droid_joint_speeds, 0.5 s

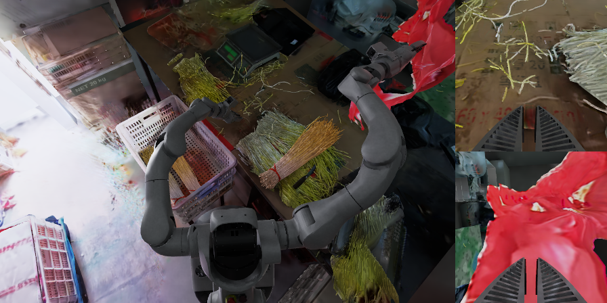R joints 102 -45 -163 -79 65 -62 -22, 635 -766 544, 50 -87 -4, -2 -5 100, 16. L joints -49 5 135 -47 -108 23 -27, 715 -92 26, 33 -54 -77, -84 -55 3, 18. Camera -95 23 1179, 46 -2 -89, -6 -100 -1

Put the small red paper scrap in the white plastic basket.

[0.00, 0.00, 0.00, 0.00, 0.00, 0.00, 0.00, 0.89, -0.32, 0.64, 0.35, -0.78, -0.71, -0.49, 0.21, 1.00]
